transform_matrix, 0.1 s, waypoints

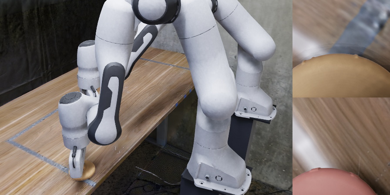R 510 278 108, 2 11 -99, 81 -59 -5, 76. L 384 487 28, 0 0 -100, 57 -82 0, 21. Camera -216 1042 757, 44 -75 -50, -86 -51 0
right matrix: 0.592 0.805 0.017 0.510 0.799 -0.590 0.111 0.278 0.100 -0.052 -0.994 0.108; gripper: 0.076
left matrix: 0.818 0.575 0.004 0.384 0.575 -0.818 -0.002 0.487 0.002 0.003 -1.000 0.028; gripper: 0.021

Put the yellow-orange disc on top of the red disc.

right matrix: 0.480 0.877 -0.032 0.518 0.843 -0.451 0.295 0.260 0.244 -0.169 -0.955 0.129; gripper: 0.078
left matrix: 0.814 0.581 -0.006 0.383 0.581 -0.814 0.001 0.487 -0.004 -0.004 -1.000 0.043; gripper: 0.016
